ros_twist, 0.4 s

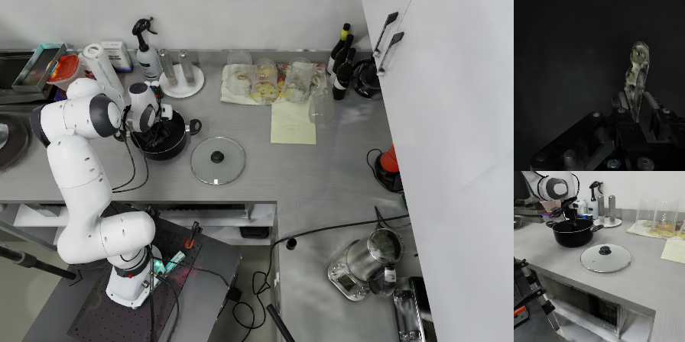R 529 216 37, 0 0 -100, 30 95 0, 19. Camera -99 -479 1332, 43 16 -89, 35 -94 0

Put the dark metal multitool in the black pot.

twist: {linear: {x: 0.000, y: -0.001, z: -0.001}, angular: {x: 0.00, y: 0.00, z: 0.00}}
gripper: {position: 0.048}
